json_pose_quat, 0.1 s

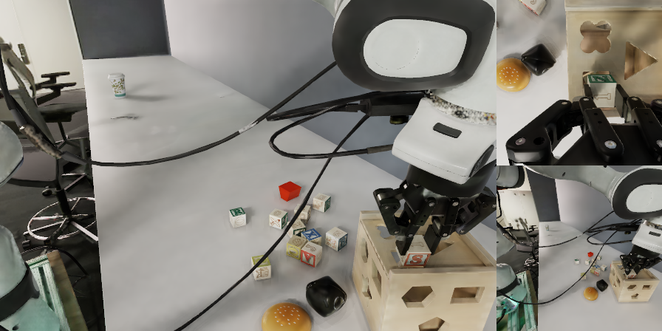R 483 -415 162, 12 16 -98, 79 -61 0, 30. Camera 110 -574 458, 52 73 -45, 81 -59 -4
{"arm": {"position": [0.483, -0.415, 0.162], "rotation": [0.044, -0.893, -0.439, -0.088], "gripper": 0.030}}

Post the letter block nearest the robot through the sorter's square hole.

{"arm": {"position": [0.482, -0.414, 0.159], "rotation": [0.035, -0.892, -0.441, -0.091], "gripper": 0.000}}
